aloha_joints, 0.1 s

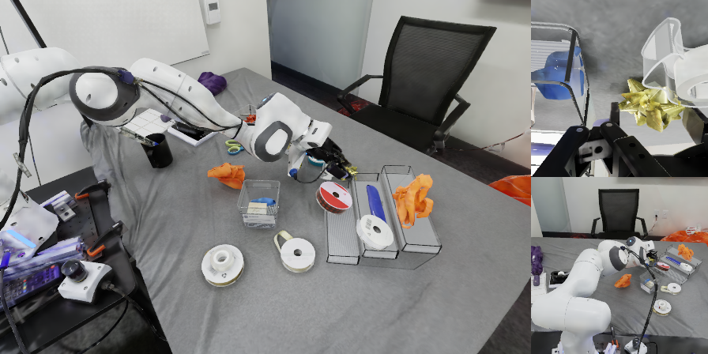R joints -4 85 -33 -51 9 171 35, 840 -343 25, 51 -49 -71, 67 75 -3, 61. Camera 301 -730 599, 38 63 -68, 81 -58 -8
[-0.062, 1.488, -0.580, -0.898, 0.155, 2.983, 0.615, 0.69]

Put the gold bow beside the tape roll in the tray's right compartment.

[-0.067, 1.485, -0.570, -0.896, 0.151, 2.978, 0.600, 0.60]
